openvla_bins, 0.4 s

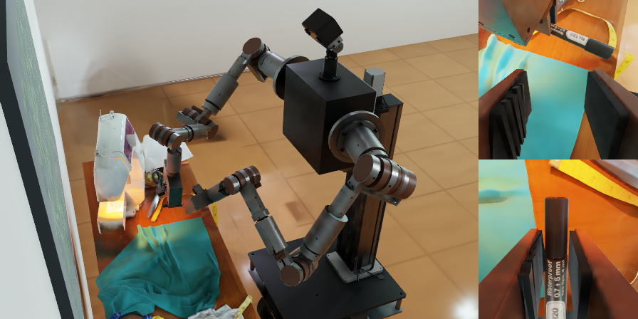R -241 152 1922, -13 74 66, -23 -67 70, 14. L -144 149 1804, -43 27 86, 80 -34 50, 33. Base. Camera 1297, 0 -83 -56

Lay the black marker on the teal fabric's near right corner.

133 123 127 122 162 149 0 128 124 137 128 123 125 115 128 128 128
